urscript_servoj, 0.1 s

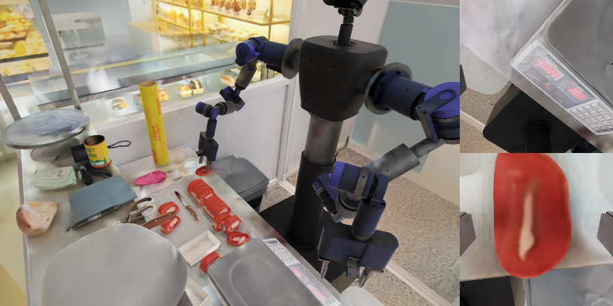R joints 89 -63 -89 -112 23 97 30, 339 -420 40, 21 -4 -98, -11 -99 1, 81. L joints 40 102 -113 -107 42 144 -15, 417 476 265, 3 0 -100, 68 -74 2, 90. Camera 897 658 948, -46 -68 -56, -83 56 0
servoj([1.5504, -1.1005, -1.5552, -1.9481, 0.4060, 1.6948, 0.5249]) # right
rq_move(27) # right
servoj([0.6913, 1.7802, -1.9737, -1.8671, 0.7257, 2.5090, -0.2655]) # left
rq_move(1) # left

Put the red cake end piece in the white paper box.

servoj([1.5497, -1.1028, -1.5589, -1.9369, 0.4020, 1.6837, 0.5253]) # right
rq_move(29) # right
